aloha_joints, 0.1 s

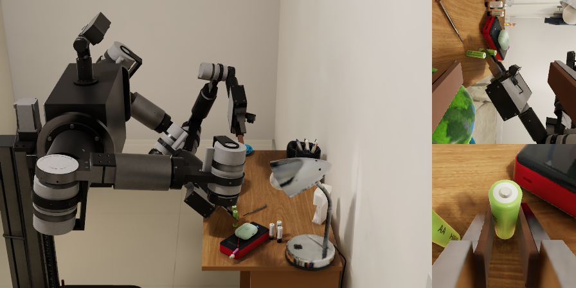R joints -9 102 -5 -106 37 114 114, 422 -104 35, 75 -7 -66, -8 -100 1, 13. L joints 40 83 -66 -110 -74 85 -75, 453 141 185, 12 -91 -39, 5 -39 92, 58. Camera 376 -1780 1083, 0 90 -43, 100 0 0
[0.691, 1.445, -1.146, -1.926, -1.287, 1.476, -1.311, 0.78, -0.152, 1.773, -0.090, -1.855, 0.652, 1.987, 1.986, 0.18]

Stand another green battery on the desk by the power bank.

[0.692, 1.454, -1.157, -1.925, -1.282, 1.491, -1.309, 0.78, -0.157, 1.773, -0.095, -1.854, 0.647, 1.983, 1.988, 0.09]
